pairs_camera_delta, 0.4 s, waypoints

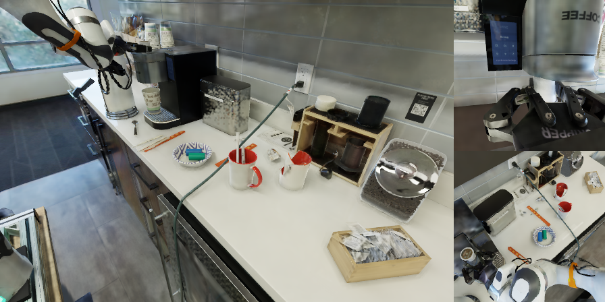R -349 -443 985, 61 -27 75, -78 -35 51, 44. Camera 515, 1 -84 -54

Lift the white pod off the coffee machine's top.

position x=+0 y=-18 z=-13 rotation rx=-0.3 ry=+0.1 rz=+0.0 grip=+1
